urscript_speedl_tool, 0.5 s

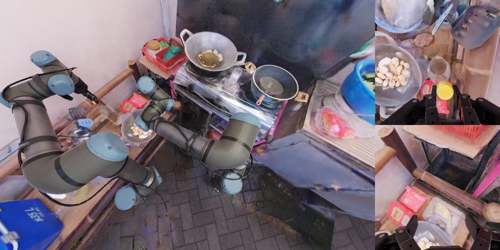R -217 695 533, -15 84 52, 99 16 1, 88. L -572 679 444, 1 100 0, -88 1 47, 32. Camera 984, 5 92 39, 100 -5 0

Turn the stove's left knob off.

speedl(in_tool([0.070, 0.292, -0.135, -0.65, 0.36, 0.48]), a=5) # right
rq_move(1) # right
speedl(in_tool([0.000, 0.000, 0.000, 0.00, 0.00, 0.00]), a=5) # left
rq_move(254) # left
